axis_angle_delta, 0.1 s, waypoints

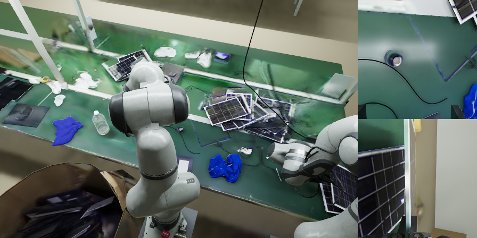R 370 -418 119, 0 -93 -36, 0 -36 93, 5. L 484 419 183, 1 -47 -88, 0 -88 47, 88. Camera -236 155 1135, 58 18 -79, 30 -95 0

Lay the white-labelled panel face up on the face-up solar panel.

right position: 0.1 -0.3 0.3; rotation: -0.99 -0.12 0.05 0.7; gripper: 0.0
left position: 0.4 6.0 -2.1; rotation: 1.00 0.02 0.00 7.5
